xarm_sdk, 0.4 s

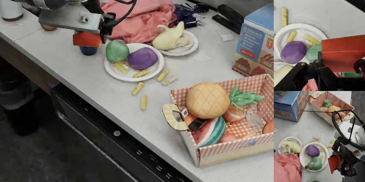R 711 201 139, 31 11 -94, -32 95 0, 52. Camera 154 -315 632, 61 42 -67, 56 -83 0
arm.set_servo_cartesian([710.7, 201.3, 139.2, 179.8, 19.4, -161.2])
arm.set_gripper_position(501)

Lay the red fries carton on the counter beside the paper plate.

arm.set_servo_cartesian([718.1, 251.6, 103.1, 179.7, 20.7, -165.8])
arm.set_gripper_position(121)
